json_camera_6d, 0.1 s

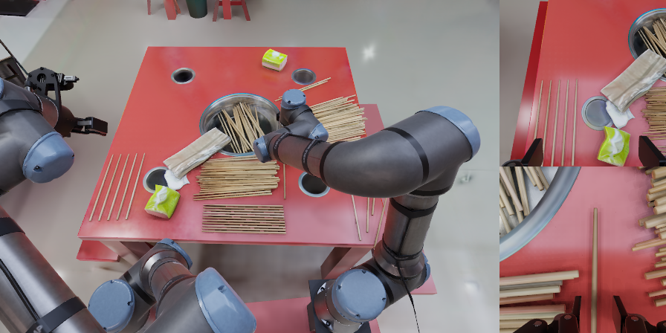R 141 -41 1160, 2 54 84, 100 3 -4, 32. L -414 -86 744, 1 8 100, 100 -2 -1, 88. Camera 989, -2 -54 -84
{"right": {"position": [0.141, -0.041, 1.160], "rotation": [0.049, -0.840, 0.541, 0.999, 0.031, -0.042], "gripper": 0.032}, "left": {"position": [-0.414, -0.086, 0.744], "rotation": [-0.021, -0.997, 0.081, 1.000, -0.022, -0.006], "gripper": 0.088}}

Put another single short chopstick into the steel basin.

{"right": {"position": [0.141, -0.033, 1.171], "rotation": [0.048, -0.837, 0.544, 0.999, 0.030, -0.043], "gripper": 0.032}, "left": {"position": [-0.414, -0.086, 0.744], "rotation": [-0.021, -0.997, 0.081, 1.000, -0.022, -0.006], "gripper": 0.088}}
